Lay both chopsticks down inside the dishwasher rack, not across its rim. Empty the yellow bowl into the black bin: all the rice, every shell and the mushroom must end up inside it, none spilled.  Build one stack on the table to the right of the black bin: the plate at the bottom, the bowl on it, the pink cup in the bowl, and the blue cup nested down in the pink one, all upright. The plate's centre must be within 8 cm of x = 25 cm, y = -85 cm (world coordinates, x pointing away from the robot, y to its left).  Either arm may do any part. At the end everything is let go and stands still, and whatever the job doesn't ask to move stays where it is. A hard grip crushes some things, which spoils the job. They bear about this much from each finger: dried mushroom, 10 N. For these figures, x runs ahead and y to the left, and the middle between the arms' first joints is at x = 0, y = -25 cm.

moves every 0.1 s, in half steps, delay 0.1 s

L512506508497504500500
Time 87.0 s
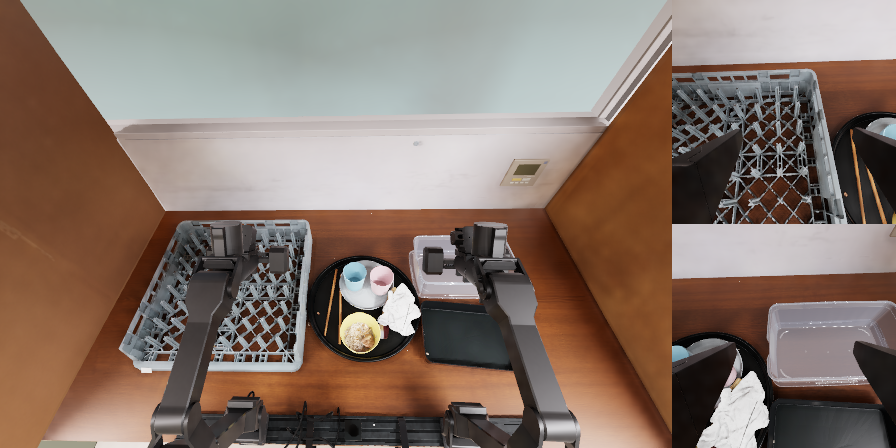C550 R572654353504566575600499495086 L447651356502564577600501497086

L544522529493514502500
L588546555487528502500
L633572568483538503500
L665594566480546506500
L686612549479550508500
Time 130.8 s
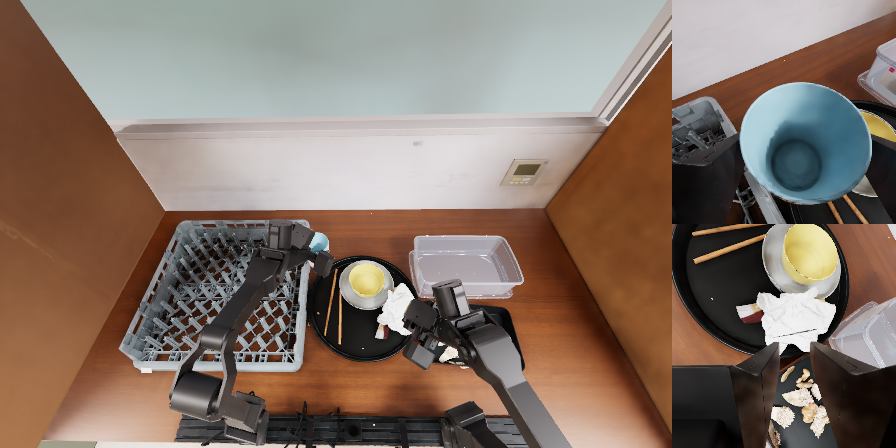C550 R548679320477583551554468578022 L487675375546558567582500443073

L682550474500526500500
L646540469500520500500
L590526477500512500500
L536512490
L506504500
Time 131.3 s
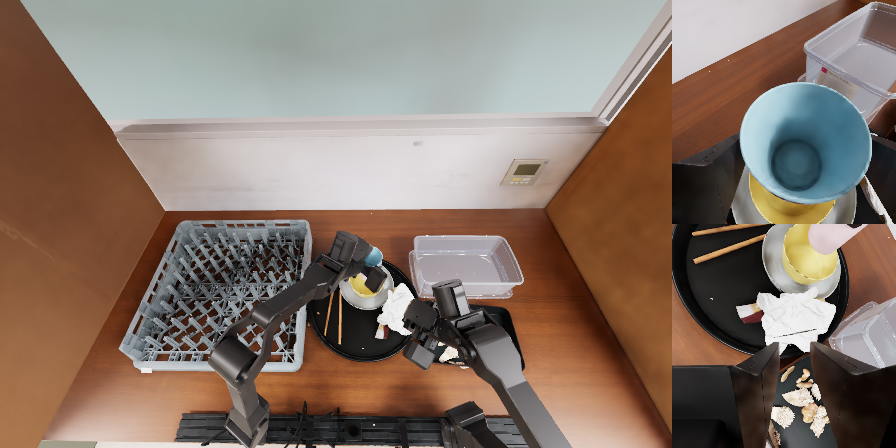C550 R548679320477583551554468578022 L523685369558558558571500429073

hold
hold
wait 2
L500512500
L500524500
L499532499
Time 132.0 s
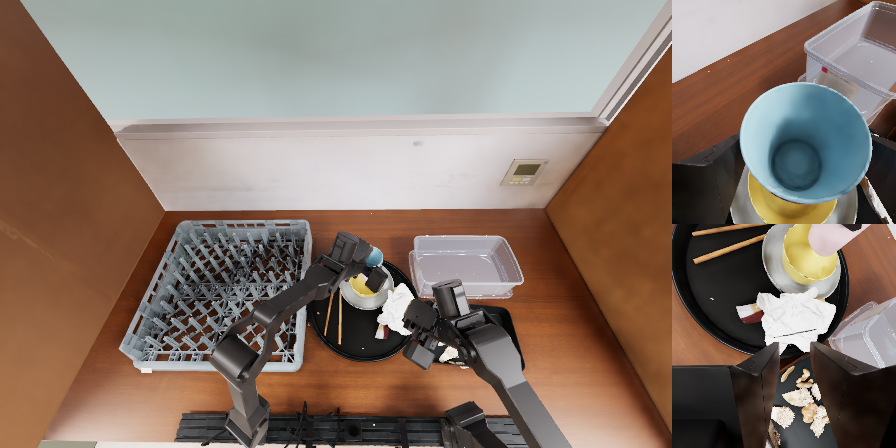C550 R548679320477583551554468578022 L523687370557558558571500430073

L499534499
L500528500
L500528500
L499528499
L499532499
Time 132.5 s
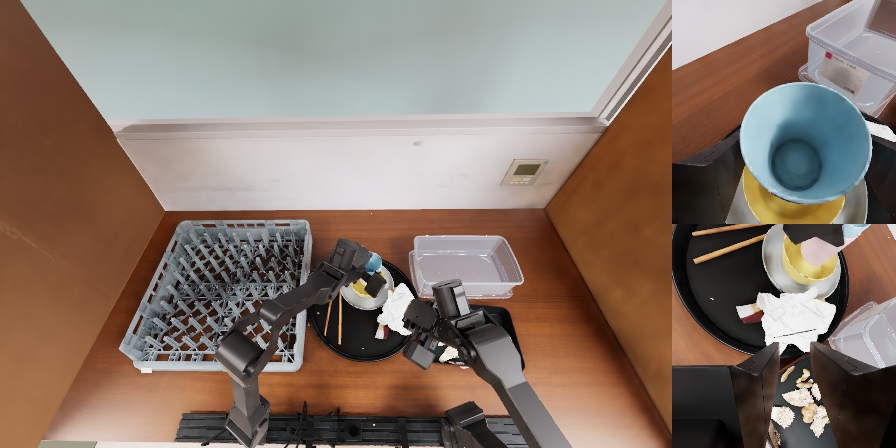C550 R548679320477583551554468578022 L523694369557558558571500430073

L500532500
L500530500
L499520499
L499516499
L500514500
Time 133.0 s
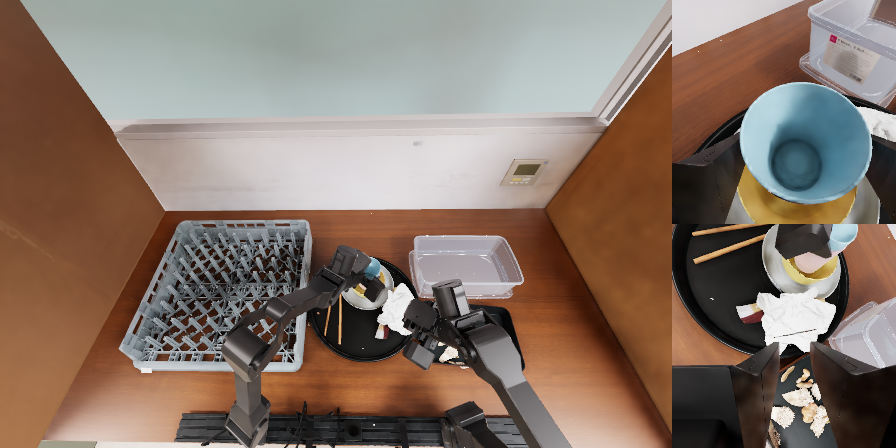C550 R548679320477583551554468578022 L523700369557558558571500430073

L500516500
L500514500
L500510500500500500514
L500504500500500500514
L499502499500500500508
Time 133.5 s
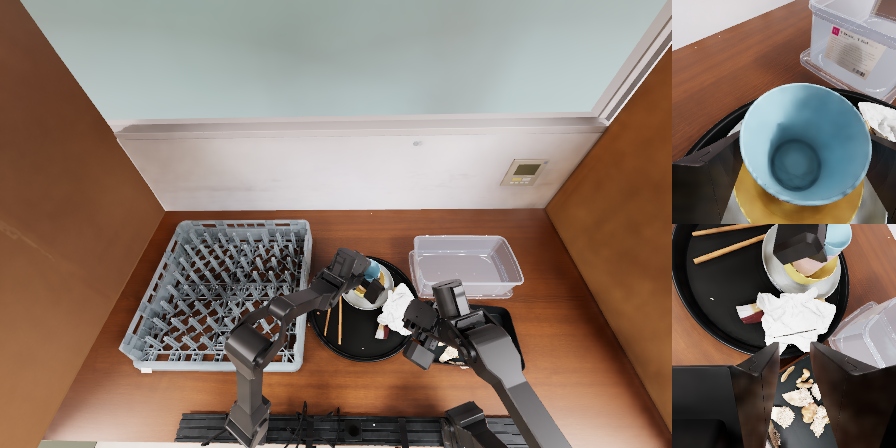C550 R548679320477583551554468578022 L523703369558557558571500430083

L500504497
hold
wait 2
L500488500
L500476500
L500470500
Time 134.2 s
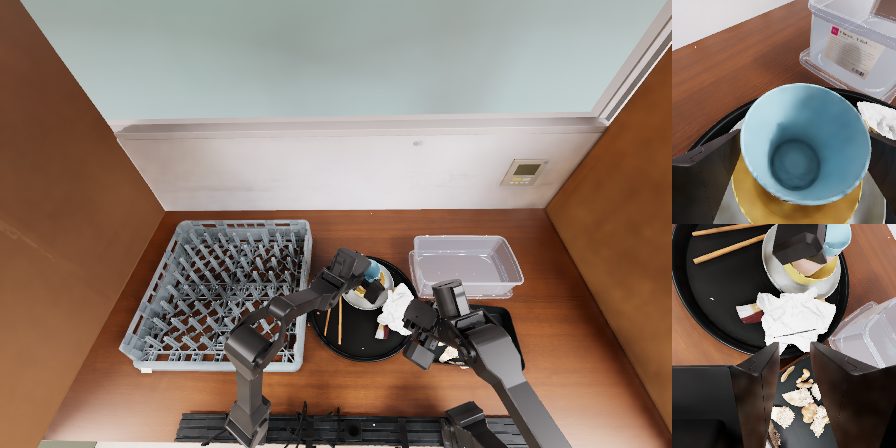C550 R548679320477583551554468578022 L523702369557558558571500430085

L499472501
L499472501
L500468500
L500468500
L500474500
